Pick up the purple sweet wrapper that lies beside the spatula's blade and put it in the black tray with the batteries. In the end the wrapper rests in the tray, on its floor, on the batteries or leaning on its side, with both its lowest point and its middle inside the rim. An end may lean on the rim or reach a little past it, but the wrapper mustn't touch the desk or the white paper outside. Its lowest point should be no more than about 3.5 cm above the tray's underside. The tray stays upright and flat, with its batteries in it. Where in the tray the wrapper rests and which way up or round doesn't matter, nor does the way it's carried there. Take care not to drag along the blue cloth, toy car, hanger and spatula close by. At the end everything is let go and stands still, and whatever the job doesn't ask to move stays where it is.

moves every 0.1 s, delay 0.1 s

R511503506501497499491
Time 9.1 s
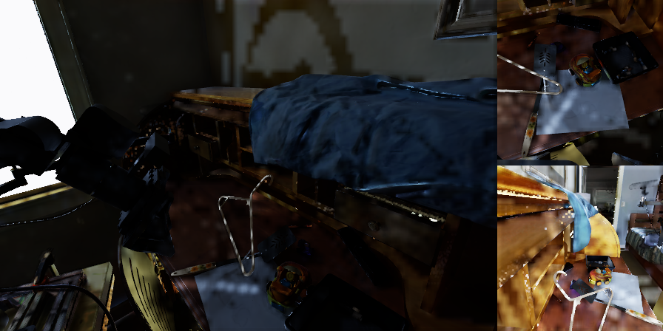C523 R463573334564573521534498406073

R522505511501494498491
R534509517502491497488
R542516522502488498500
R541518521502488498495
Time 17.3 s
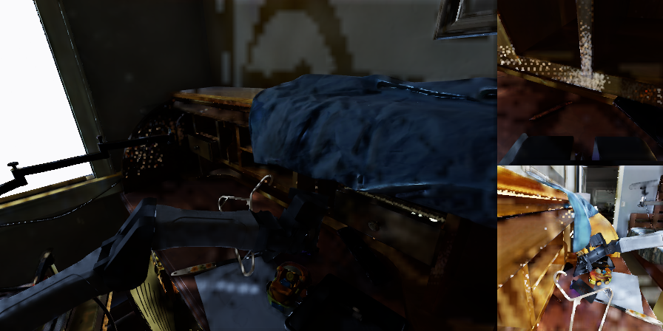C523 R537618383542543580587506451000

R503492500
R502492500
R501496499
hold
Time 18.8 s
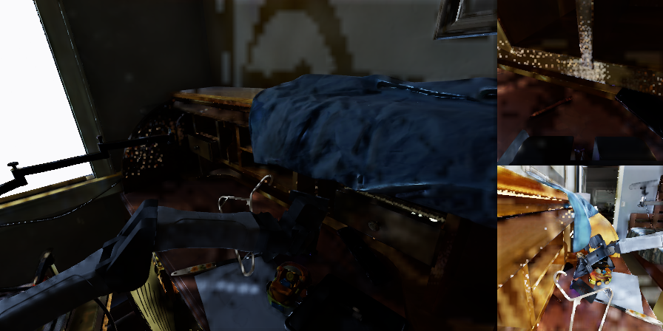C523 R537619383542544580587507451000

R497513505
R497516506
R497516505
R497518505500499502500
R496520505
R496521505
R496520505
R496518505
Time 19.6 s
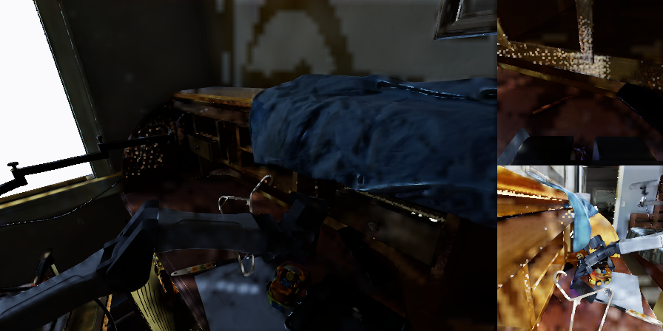C523 R537620383541544580587507451000

R497518505
R497517505
R497517505
R497517505
R497516504
R497512503
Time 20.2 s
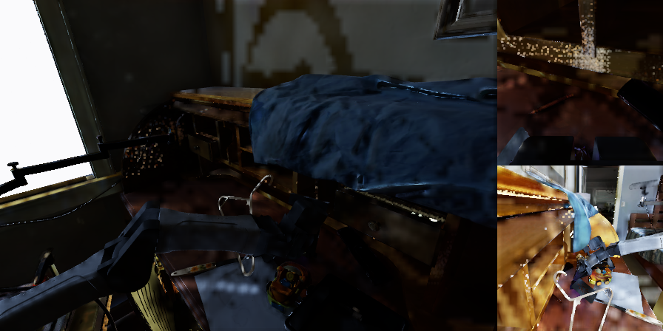C523 R537622384541544580587507451000

R497510502
R496510501499500503500
R496509500499500503500
R495509500499500503500
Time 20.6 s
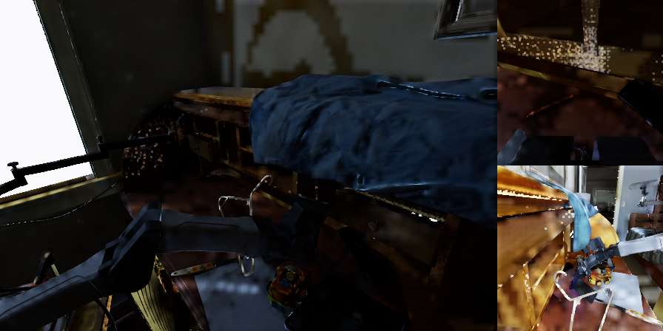C523 R537622384542543580587506451000

R495509500499500503500
R496509499499500503500
R495508499498500504500
R495508499498500504500
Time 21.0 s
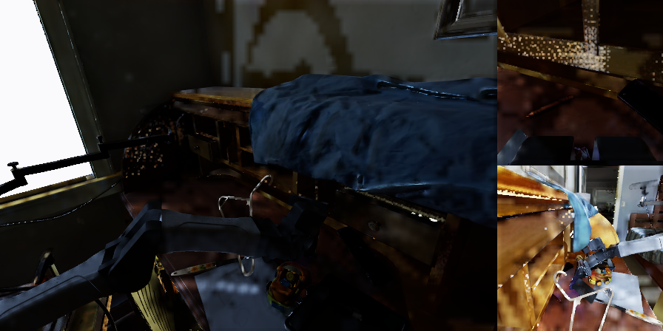C523 R537623384542542580587506451000

R495508499498500504500
R496508499498500503500
R496508499498500503500
R496507499498500503500
R496507499498500503500
R496507499499500503500
R496507499
R496507499
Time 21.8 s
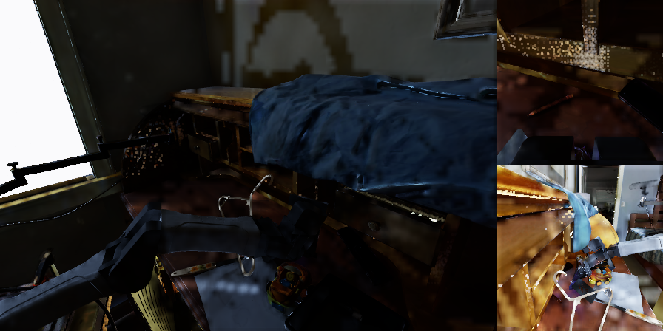C523 R537623384541543580587507451000

R497507499
R497507499
R497506499
R497506499
R497506499
R497506499
R497506499
R500504497498501501500
R504503494498503500500
R509502489497506500500
R514502485496508499500
R519502480495511498500
R524502474495514497500
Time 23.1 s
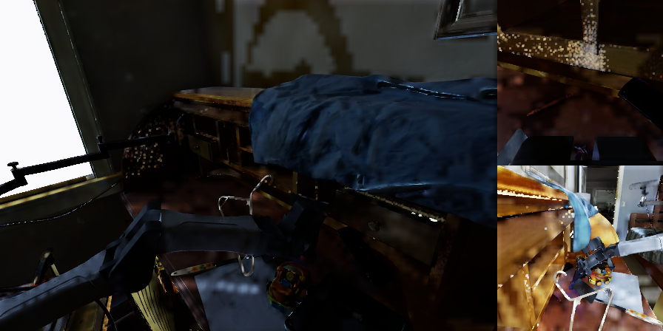C523 R537623384542545579587507450000

R528502470494516495500
R532502466494517495500
R532502466494517494500
R531502464494517495500
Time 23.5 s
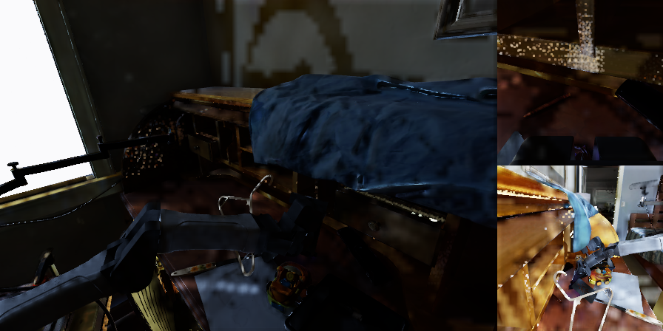C523 R538623384545546577585506447000

R528502465495515495500
R527502466495515495500
R533488469497514490500
R539475471499514485500
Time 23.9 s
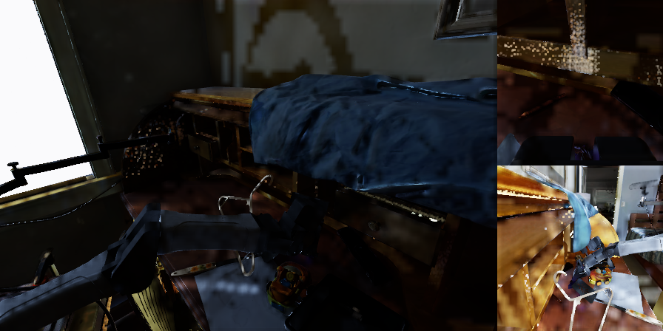C523 R539623384546547576584505446000

R544463472501514480500
R547453474503514477500
R543454475503512478500
R539455478504510480500
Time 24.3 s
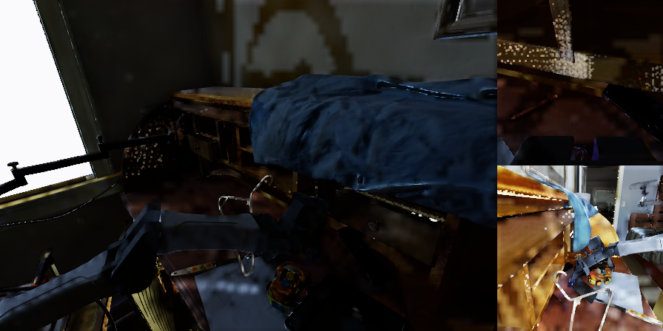C523 R542622382552546572581501441000

R535455479504508481500
R534455480505507482500
R533455481505506482500
R533455481505506482500
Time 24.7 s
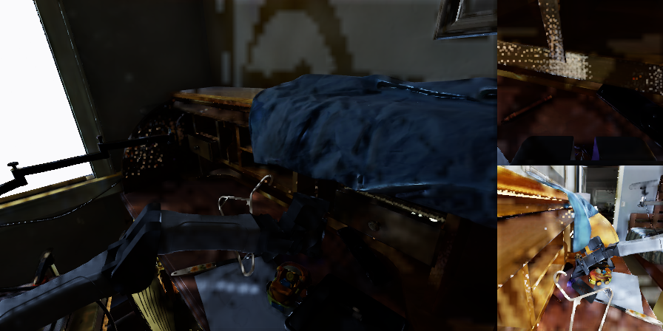C523 R543622381554546571580499440000

R531456483505506482500
R527457490505504483500
R519457502505500484500
R513456513505498485500
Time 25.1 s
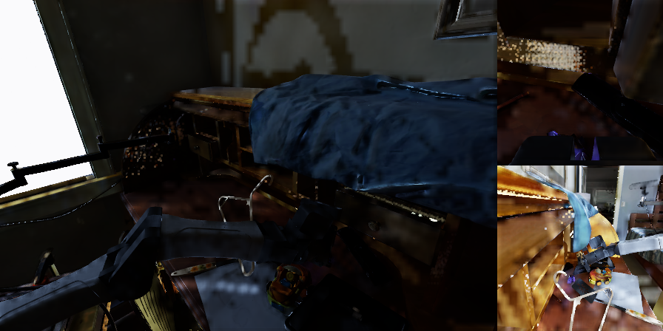C523 R549622372561545565574496433000

R510459516505497486500
R508462515505497488500
R505466514504497490500
R502471512503497493500
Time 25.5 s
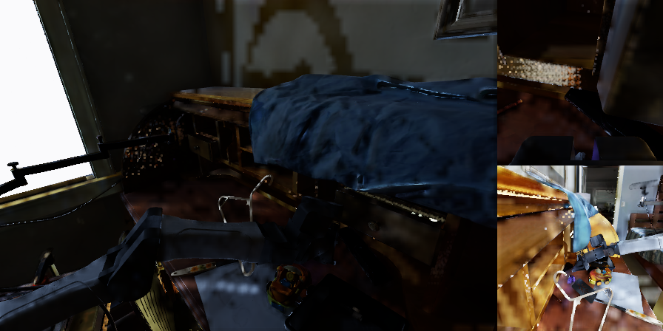C523 R551618374564539566574492433000

R501476508502498495500
R501480504502498497500
R501485501
R501491499
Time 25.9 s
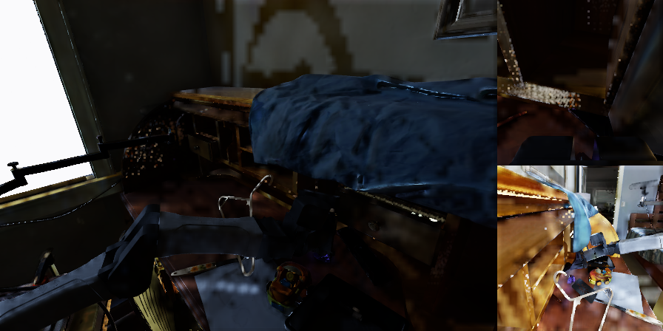C523 R551614376564535568575490435000

R501496498
R501499497
R500501497
R499505498
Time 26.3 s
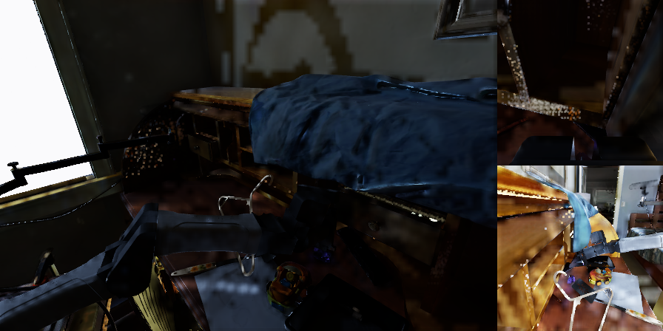C523 R552611377564533569576489435000

R499506499
R498506499
R499506499
R498507499
R498507499
R498507499
R498507501
R497507502500499502500
R495510502500499503500
R494513503500498504500
R491520502500498507500
R489525501499498509500
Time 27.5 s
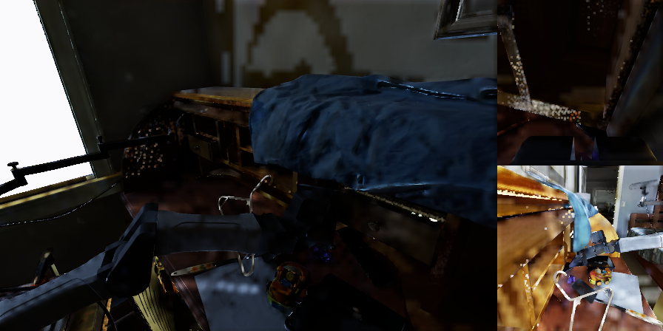C523 R551611377563533570576490436000

R489525500499498509500
R489527499498499509525
R489528498498499510525
R489529498497500510520
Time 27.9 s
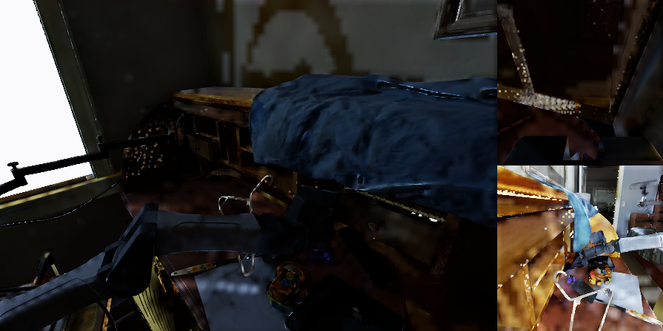C523 R549613377561537571577494437025

R489529497497500510500
R492526498498500507500
R492525497498500507540
R492526498498500507540
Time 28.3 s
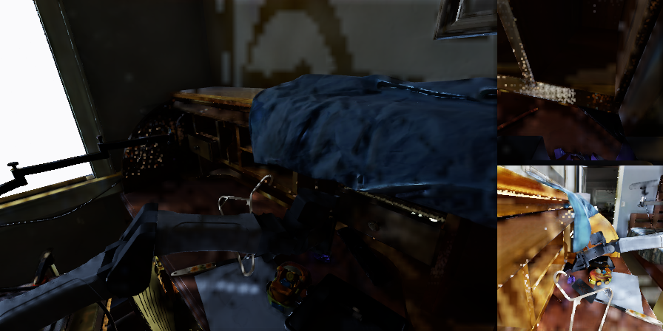C523 R548615377559540570578496437038

R490528497497500509531
R490528497497500508510
R492526497498500507500
R494522498498500506500
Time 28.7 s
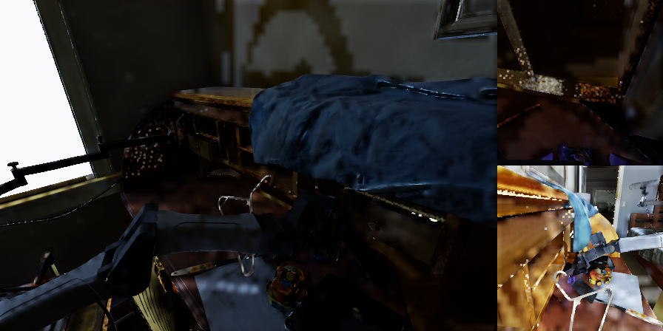C523 R547617376558543570578498437068

R494522498498500505500
R495521499499500505500
R496520498499500504500
R496519499499500504500
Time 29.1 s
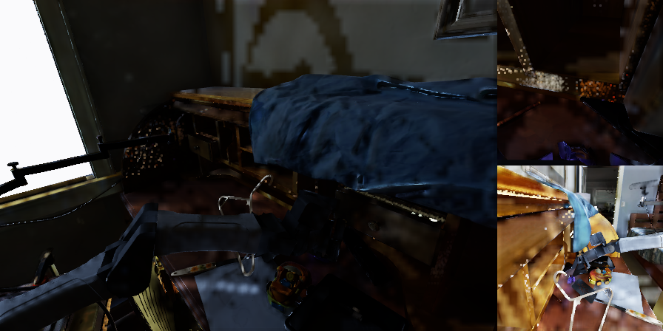C523 R546617376557544570578499437068

R496519499499500504500
R496519499499500504500
R497518499499500503500
R497517499499500503500
R497516499
R498512499
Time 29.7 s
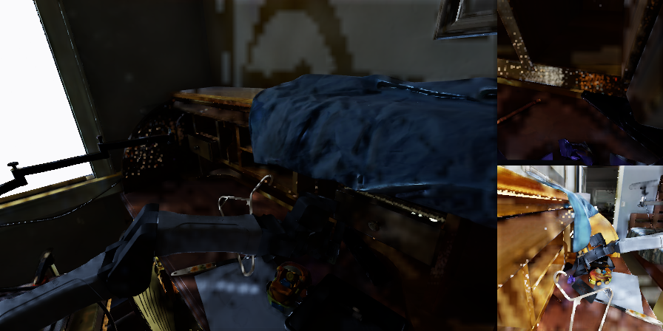C523 R546620376556545569578501437068

R499505500
R501498501
R502494501
R502495500
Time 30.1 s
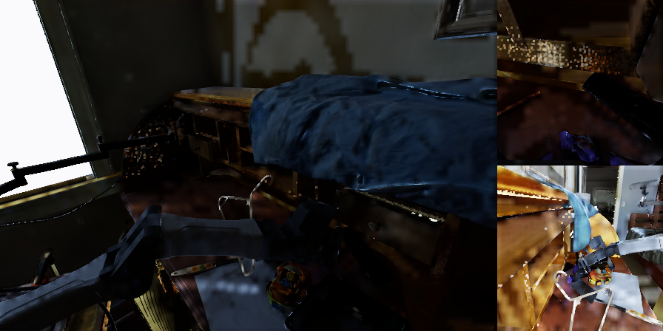C523 R545623376555547569578502437068

R502495500
R502495500
R502495501
R502495501
R502495501
R502495500
R503500504502499498500
R504506508504499496500
R506510510505499496500
R507512511506499495500
R505514511505498496500
R504511510504498496500
